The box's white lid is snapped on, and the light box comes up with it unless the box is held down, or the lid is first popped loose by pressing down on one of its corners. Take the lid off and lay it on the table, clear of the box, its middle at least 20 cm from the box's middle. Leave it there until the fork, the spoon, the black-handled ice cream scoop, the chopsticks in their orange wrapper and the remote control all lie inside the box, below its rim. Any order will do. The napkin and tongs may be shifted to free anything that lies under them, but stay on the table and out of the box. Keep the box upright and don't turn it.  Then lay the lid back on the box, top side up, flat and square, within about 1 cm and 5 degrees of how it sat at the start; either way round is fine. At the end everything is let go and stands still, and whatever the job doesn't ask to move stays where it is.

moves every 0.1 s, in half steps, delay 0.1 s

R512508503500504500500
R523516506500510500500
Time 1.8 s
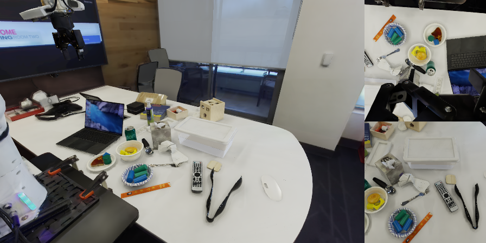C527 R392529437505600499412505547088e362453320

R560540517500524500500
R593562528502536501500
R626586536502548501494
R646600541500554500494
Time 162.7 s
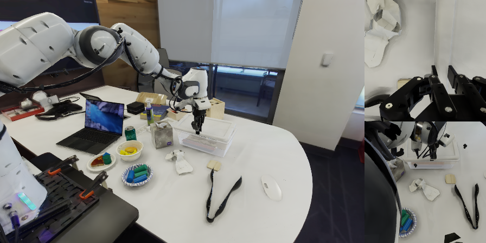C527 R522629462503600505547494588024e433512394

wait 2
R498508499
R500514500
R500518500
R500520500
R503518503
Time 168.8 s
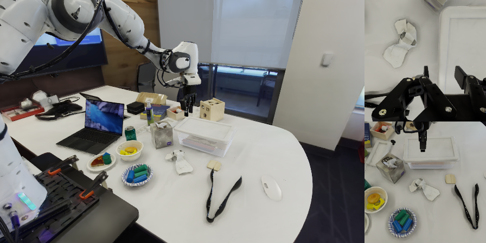C527 R508602464499600499548501587048e423492393

R506500507
R506500507
R506500507
R506500507
R504502506
R505504504
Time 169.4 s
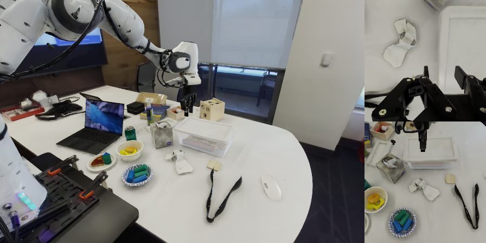C527 R508602464499600499548501588048e423492393

R503504503
R502506501
R502504501
hold
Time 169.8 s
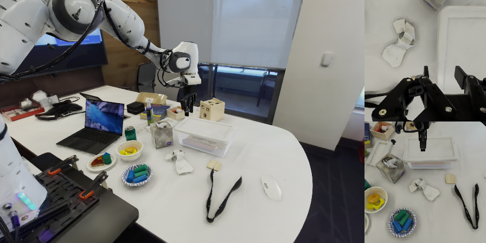C527 R509602465500600499548501588048e423492393

hold
hold
R499498497
R497498497
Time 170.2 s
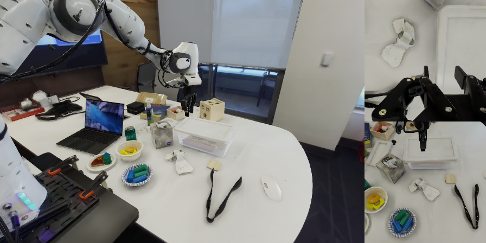C527 R509602465500600499548501588048e423493393

R497500497
hold
hold
hold
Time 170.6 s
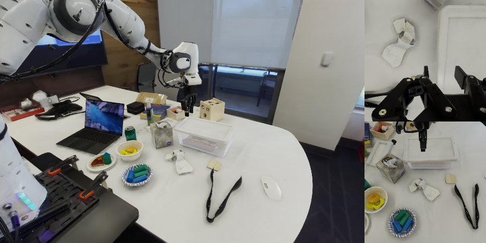C527 R509602465500600499548501588048e423493393

hold
hold
hold
hold
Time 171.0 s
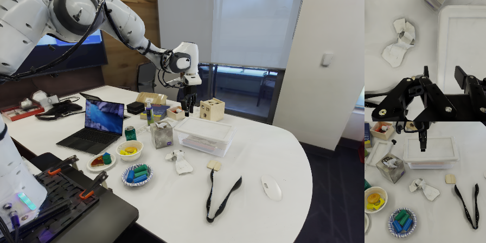C527 R509602464500600499548501588048e423493393

hold
hold
hold
hold
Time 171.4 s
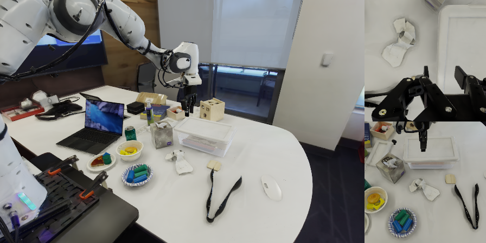C527 R509602464500600499548501588048e423493393

hold
hold
hold
hold
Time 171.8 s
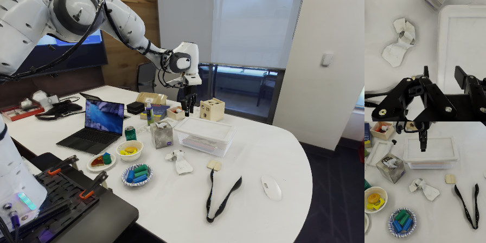C527 R509602464500600499548501588048e423493393

done
